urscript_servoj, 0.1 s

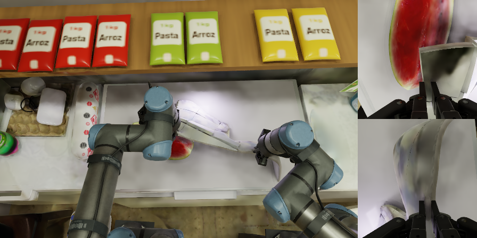R joints -46 -68 -130 -63 88 143, 352 -160 188, 13 8 -99, -98 17 -12, 9. L joints -89 -78 -119 -71 84 -81, 402 150 206, 5 -11 -99, 99 -15 6, 9. Camera 78 93 1122, 38 5 -92, 6 -100 -3
servoj([-0.8024, -1.1888, -2.2722, -1.1038, 1.5346, 2.4940]) # right
rq_move(228) # right
servoj([-1.5534, -1.3635, -2.0771, -1.2316, 1.4673, -1.4088]) # left
rq_move(228) # left

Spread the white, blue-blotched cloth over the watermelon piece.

servoj([-0.7741, -1.2157, -2.2538, -1.0957, 1.5321, 2.5120]) # right
rq_move(255) # right
servoj([-1.5096, -1.3530, -2.0879, -1.2363, 1.4655, -1.3706]) # left
rq_move(255) # left
